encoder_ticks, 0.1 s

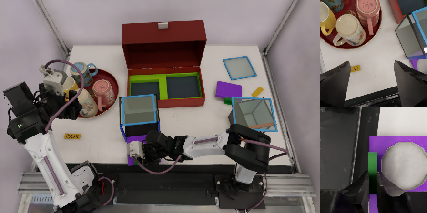R joints 73 98 47 9 -18 -17, 84 102 42, -8 76 -64, 99 13 3, 12. L joints 32 53 76 -65 36 29, 214 339 306, 79 -21 -58, -26 -97 0, 70. Camera -174 9 981, 49 2 -87, 1 -100 -1
2876,3167,2586,2149,1848,1851,12,2411,2649,2909,1306,2461,2379,70

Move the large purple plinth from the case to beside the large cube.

2876,3167,2586,2149,1848,1851,0,2411,2649,2909,1306,2461,2379,70
